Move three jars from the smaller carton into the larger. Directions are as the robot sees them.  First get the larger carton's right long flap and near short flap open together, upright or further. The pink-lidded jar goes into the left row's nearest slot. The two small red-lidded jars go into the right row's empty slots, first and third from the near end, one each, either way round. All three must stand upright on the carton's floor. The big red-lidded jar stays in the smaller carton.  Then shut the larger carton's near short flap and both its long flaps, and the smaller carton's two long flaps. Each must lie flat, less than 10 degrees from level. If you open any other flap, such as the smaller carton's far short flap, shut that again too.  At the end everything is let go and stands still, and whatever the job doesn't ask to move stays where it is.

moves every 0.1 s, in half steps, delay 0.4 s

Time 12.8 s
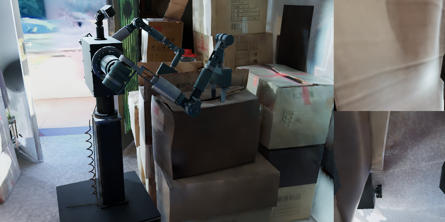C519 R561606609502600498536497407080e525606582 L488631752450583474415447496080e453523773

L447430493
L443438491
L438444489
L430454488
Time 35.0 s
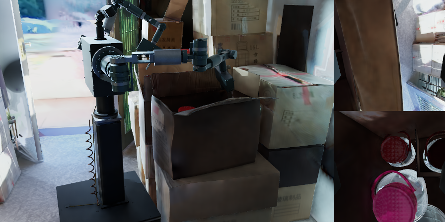C519 R587624687522589541528535411080e534558581 L458593746450583474415448496080e421491778

R498504499
hold
hold
R505514504500502500490
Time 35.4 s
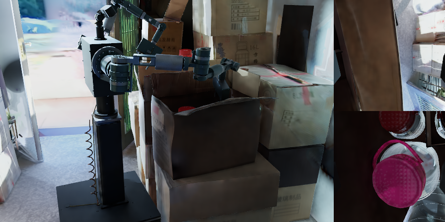C519 R577634684505589545521543412080e534566576 L458593746450583474415448496080e421491778

R510528508500504500490
R512544513497508501478
R515558517497510501480
R516562519498510499475
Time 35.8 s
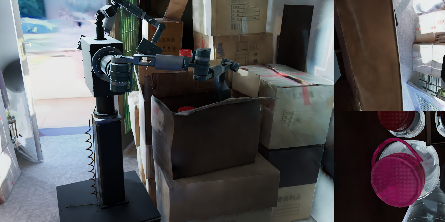C519 R577635684505589545521543412077e534567576 L458593746450583474415448496080e421491778

R516562519498510499480
R514562520497508501475
R517562517497510501479
R514560518498508499485
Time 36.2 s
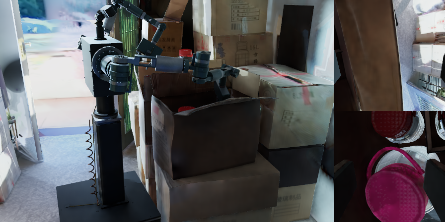C519 R581644687508589544516542411047e533571581 L458593746450583474415448496080e421491778

R512556518498506499489
R504546519497504501493
R500540517
R500536517
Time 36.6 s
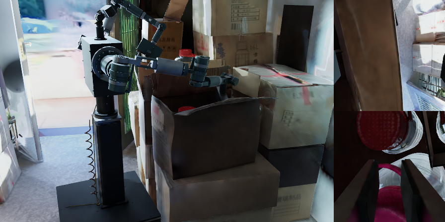C519 R585658691511590542509541409012e532577590 L458593746450583474415448496080e421491778

R500534517
R499528515
R498522510
R492510505
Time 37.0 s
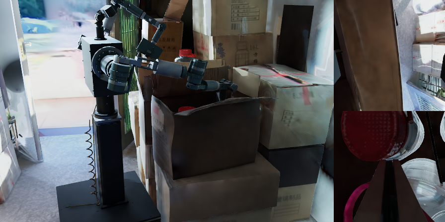C519 R587669695512591540507539408000e529582598 L458593746450583474415448496080e421491778

R484504502
R487496501
R491488501
R494484500
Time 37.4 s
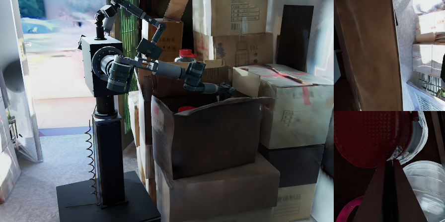C519 R586673697512591540507540408000e527585602 L458593746450583474415448496080e421491778

R494482500
R492482499
R490480498
R488474498
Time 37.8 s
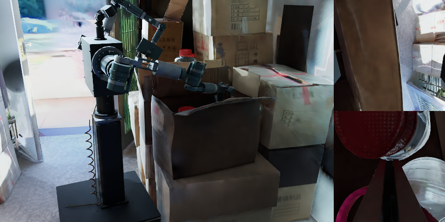C519 R584671697513591540507540408000e528584600 L458593746450583474415448496080e421491778

R486470497
R486466497
R484464496
R480464490
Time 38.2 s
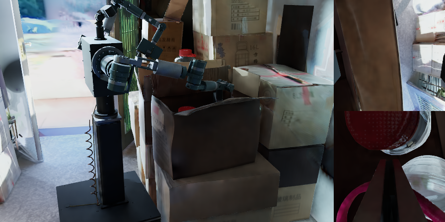C519 R582666697512591540507540408000e529581597 L458593746450583474415448496080e421491778

R480462484
R481470476
R480478469
R484488470
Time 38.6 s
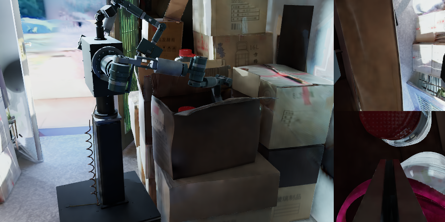C519 R578660696512591540507540409000e531577592 L458593746450583474415448496080e421491778

R489492474
R495482481
R500470483
R502454479500502504514
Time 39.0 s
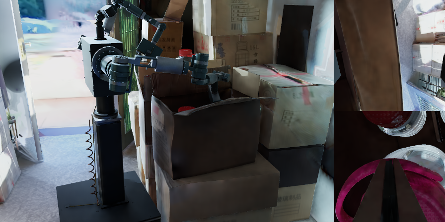C519 R573654691512591540507540409000e533572583 L458593746450583474415448496080e421491778

R499442474501506509507
R495460479498514527517
R489482485495520545519
R485488490495524552530
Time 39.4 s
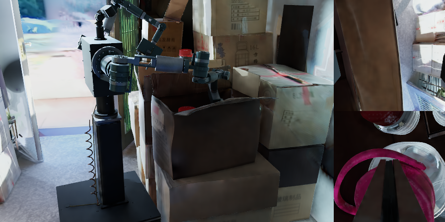C519 R572650687511591540507539408005e534570579 L458593746450583474415448496080e421491778

R483490487494526555526
R487490491495524552534
R486492492497522548528
R489494496498516533507
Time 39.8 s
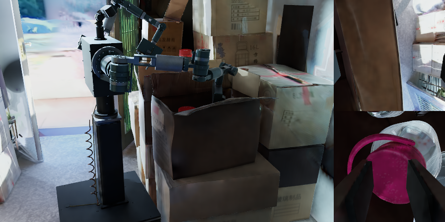C519 R569642682492592537486536408036e534568580 L458593746450583474415448496080e421491778

R494498500499510519500
R496500500499504508500
hold
hold
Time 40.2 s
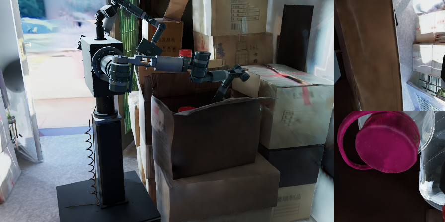C519 R567640679464585538457521412080e532572591 L458593746450583474415448496080e421491778

hold
hold
R503504514499506497492
R506508530496512494492
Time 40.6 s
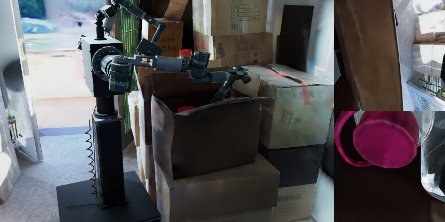C519 R566640679461583539455519413080e531572594 L458593746450583474415448496080e421491778

R507510543494518493482
R509514555493522491483
R508514557492522488479
R506514556492522488483
R506514556494524489480
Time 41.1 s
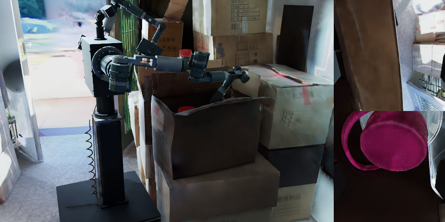C519 R567641683466585540449519416068e531572596 L458593746450583474415448496080e421491778

R508514557494524489484
R505518553493520491481
R503522553493520491484
R501530537495516492490
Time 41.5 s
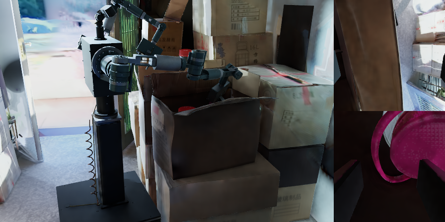C519 R569645697483590539434519427032e529571603 L458593746450583474415448496080e421491778

R495536519496510494494
R495540509497508497500
R495540509497506497500
R496532505497504497493
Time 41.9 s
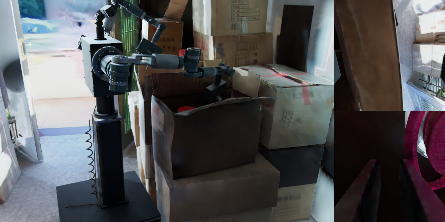C519 R570649708495593537425521437009e525571611 L458593746450583474415448496080e421491778

R496522505498504499493
R495512496
R492504488
R491494484
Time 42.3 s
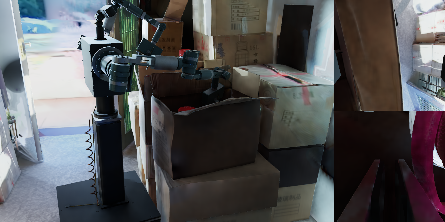C519 R570657710499594535423522440000e524574613 L458593746450583474415448496080e421491778

R494488483
R495484481
R493482478
R490482475
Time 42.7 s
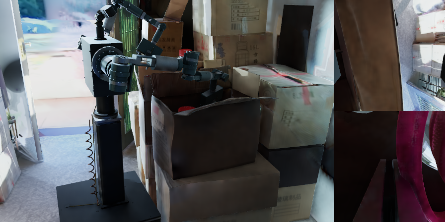C519 R568659708500594534422521441000e525574611 L458593746450583474415448496080e421491778

R487486473
R484488468
R480488462
R485492466
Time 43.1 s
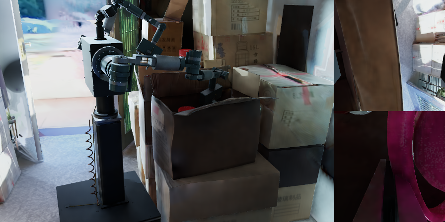C519 R566654704500594535422522441000e529572603 L458593746450583474415448496080e421491778

R487496473
R495484481
R501470487
R506454483502496501514
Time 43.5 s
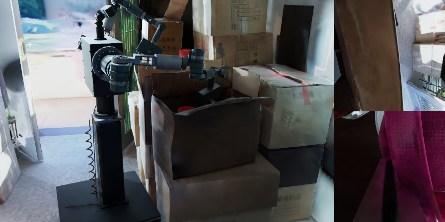C519 R562653697500594534422521441000e532569594 L458593746450583474415448496080e421491778

R507444477503492503508
R510464474506482511519
R511484470509472516519
R510494468509470516526
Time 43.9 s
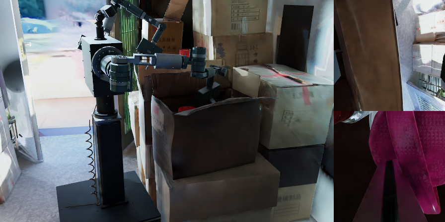C519 R561647693499594534423521440009e533567589 L458593746450583474415448496080e421491778

R511494470511470517521
R511494472510470519535
R511496472509472516531
R507496481508478512510
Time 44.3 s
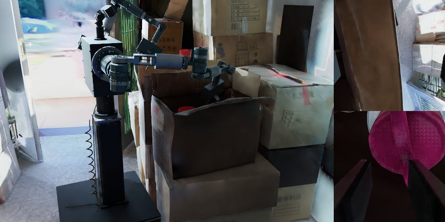C519 R563641686482591537434517427045e533567587 L458593746450583474415448496080e421491778

R508496486505484510500
R502498494502492505500
hold
hold
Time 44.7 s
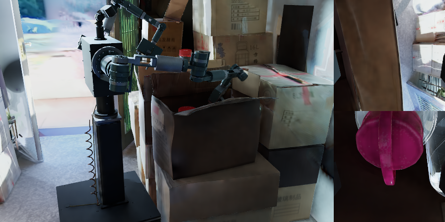C519 R565640680465586538448515416080e532571591 L458593746450583474415448496080e421491778

hold
hold
R496514505500502500495
R489526511500502500495
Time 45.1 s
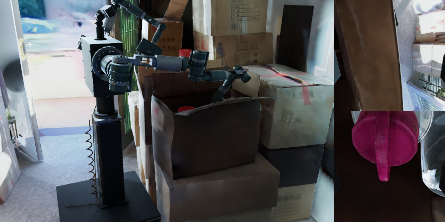C519 R565639680460584537452515413080e531572596 L458593746450583474415448496080e421491778

R483538517500502500490
R481546521498504499491
R481540516498502499492
R484532513500500500494
R493518508500500500460
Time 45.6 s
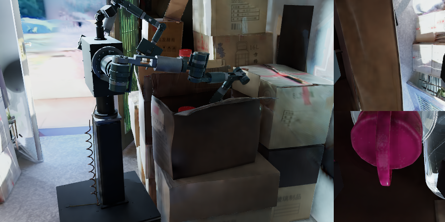C519 R563644682461584538451516415070e531574596 L458593746450583474415448496080e421491778

R497504501500500500460
R500500500500500500460
R500500500500500500473
R499500502500502500489
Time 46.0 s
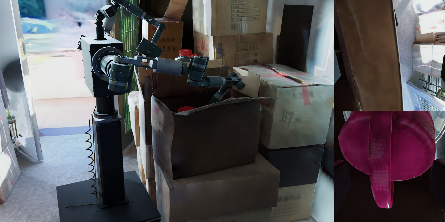C519 R560651685461584538450515415041e530577596 L458593746450583474415448496080e421491778

R500500500500500500489
R501500498500500500489
hold
hold
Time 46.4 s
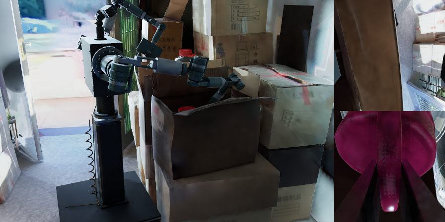C519 R560651685461584538449515415012e530578597 L458593746450583474415448496080e421491778

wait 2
R500488500
R500476500 L499500502
R505460498
R507444498
R507432498
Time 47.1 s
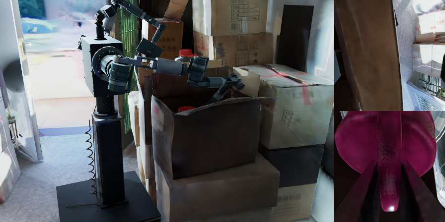C519 R560651685462584538449515415012e530577596 L458593746450583474415448496080e421491778

R506424496
R507406492
R508394490
R508388490503502499490
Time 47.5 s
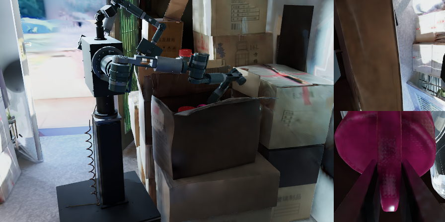C519 R561641683462585537449514415012e531572594 L458593746450583474415448496080e421491778

R504388491503506499490
R500382489503512499490
R498376489503516499490
R494372487503520499490
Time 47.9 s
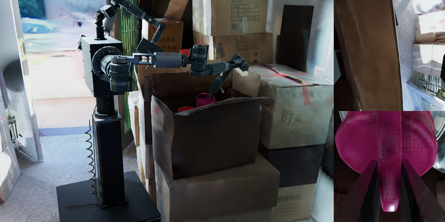C519 R562620681462585537448514415012e532562591 L458593746450583474415448496080e421491778

R492372486501524498490
R487372484501522498490
R483372483503522497490
R474376484503522497490
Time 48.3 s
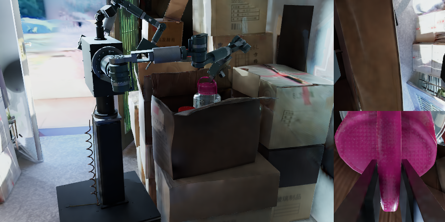C519 R561594679467584542439515422012e532550584 L458593746450583474415448496080e421491778

R465378480501518498490
R455382478501516498490
R450384479503518499490
R445386477503516499490 L503488508500498494500
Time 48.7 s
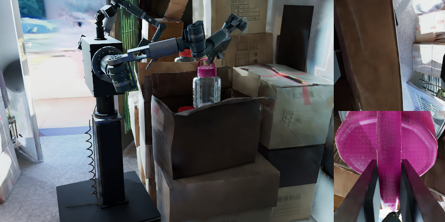C519 R557568675476584548426516435012e529537575 L458593746450583474415448496080e421491778

R444388474501516498490 L507474516501498487500
R443388476501516498490 L511446532502496477500
R440388477501516498490 L515426544503492469500
R439392485503514499490 L518416548503490465500
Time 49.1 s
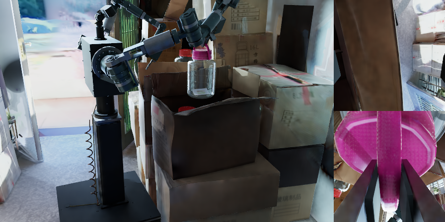C519 R546543670482584551418515445012e524525569 L458592747451583473414449496080e417489778

R438396493503514499490 L519412550501490464500
R432416527501512498490 L521410547501490464500
R428436560501508498490 L521410545500490466500
R429466589 L522408538499490470500
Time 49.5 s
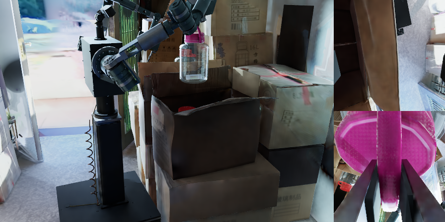C519 R533520665489585552412516456012e516513568 L461578755471592474406468491080e402484782

R436486604 L523406535498488471500
R439498609 L526406527495488474500
R440500612 L528404522493488478500
R439500614 L530404518493486480500
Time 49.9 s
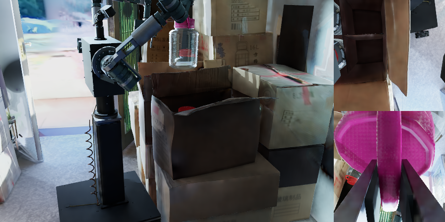C519 R519506676493584553409516463012e508503578 L466559765497596472402492484080e384482786

R439500614 L529404513489486483500
R443514604 L530404505489486485500
R447530598 L533406498489486483500
R460550581 L531426475492490486500
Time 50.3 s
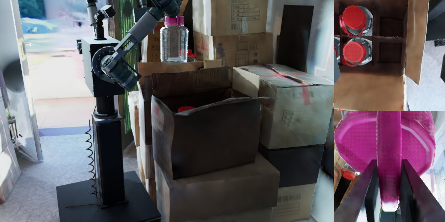C519 R507506700493584553409516462012e500500597 L472538770516594469404508474080e376482787

R468566567 L526446454494494493500
R479568550 L519466441497496497500
R484566541 L516482436
R489546528 L511490432
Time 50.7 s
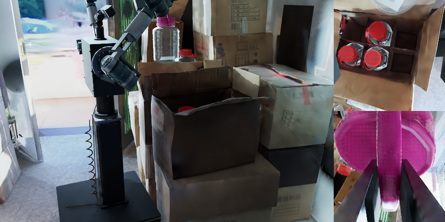C519 R496512722493584554409517462012e493502614 L478519769530588463408516463080e376481785

R494526517 L512494430
R497510507 L510496446
L507496460
L503498480
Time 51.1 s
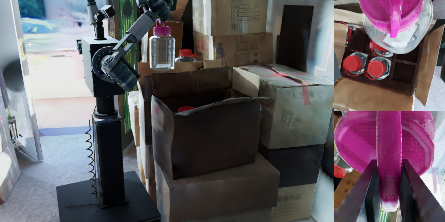C519 R493524730493584553409517462012e494506617 L481514757532587462409517462080e378479779

L501500496
hold
hold
hold
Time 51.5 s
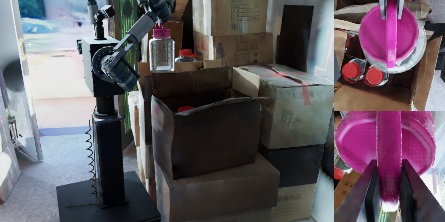C519 R492527731493585553409517462012e495507618 L483513745532587463409517462080e380478773

L504510495500500500492
L509520488500500500492
L512532481500500500484
L515540478500500500486
L516542476500500500482
L516542476500500500485
